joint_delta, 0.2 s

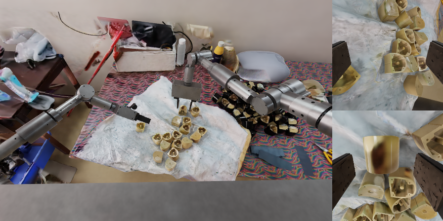R joints 164 -103 -81 -12 15 84 33, 635 -118 77, -13 2 -99, -24 -97 1, 62. L joints 62 97 -70 -73 -70 61 16, 524 98 120, 1 -78 -63, -62 -50 61, 78. Torso joints 283. Base. Camera 87 -3 798, 59 -1 -81, -2 -100 0

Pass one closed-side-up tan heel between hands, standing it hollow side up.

R516504519516491502458499 L500501487488484510478501 T485
